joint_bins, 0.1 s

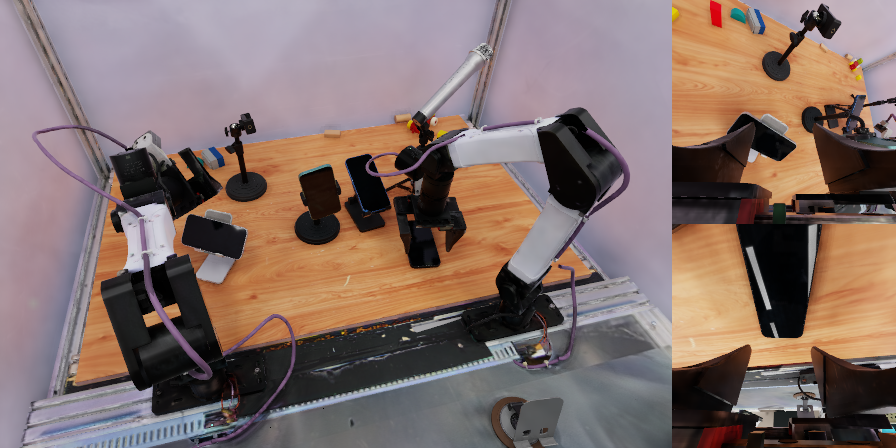R joints 29 85 52 -53 3 39, 193 -188 55, 10 -1 -100, -18 -98 0, 85. L joints 12 57 41 -11 27 -19, 318 279 195, 86 -29 -42, -5 -87 50, 85. Camera -403 163 779, 69 -16 -70, -23 -97 0

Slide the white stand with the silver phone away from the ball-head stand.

128 128 128 128 128 128 254 135 125 124 120 136 151 254
